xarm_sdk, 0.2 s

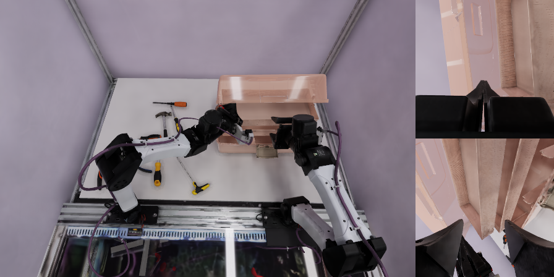R 280 -235 243, 82 2 -57, -57 -3 -82, 61. L 360 -86 268, 71 -69 -13, -10 9 -99, 0. Camera -205 -8 944, 52 2 -85, 3 -100 -1
right.set_servo_cartesian([279.5, -235.3, 243.4, -124.7, -0.5, -88.2])
right.set_gripper_position(567)
left.set_servo_cartesian([359.9, -86.5, 267.8, -97.7, -0.3, -133.9])
left.set_gripper_position(0)

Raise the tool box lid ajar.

right.set_servo_cartesian([290.1, -235.8, 224.1, -126.0, -0.7, -88.8])
right.set_gripper_position(570)
